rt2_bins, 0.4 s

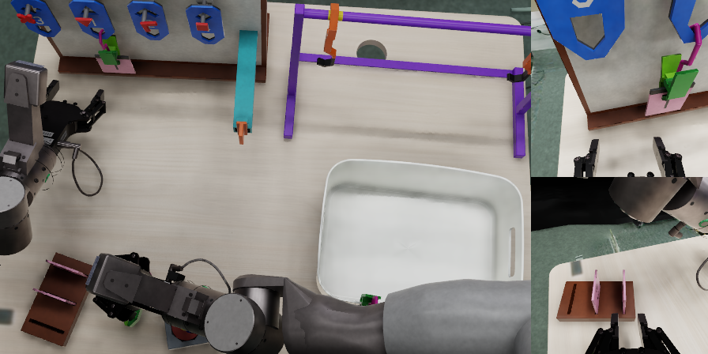R 232 247 63, 23 83 -51, 96 -27 0, 23. L 508 324 56, 86 -12 -50, -15 -99 -2, 64. Camera 124 9 975, 28 2 -96, 7 -100 0

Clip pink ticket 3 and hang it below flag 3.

0 130 141 121 130 126 128 174 128 128 128 128 128 128 21
